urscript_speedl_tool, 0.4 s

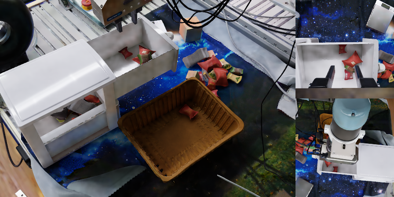R -48 490 616, 1 99 15, 82 -9 57, 38. Camera 724, 1 79 61, 100 -1 0

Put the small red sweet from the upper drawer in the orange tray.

speedl(in_tool([0.016, -0.012, 0.196, 0.00, 0.00, 0.00]), a=5)
rq_move(165)
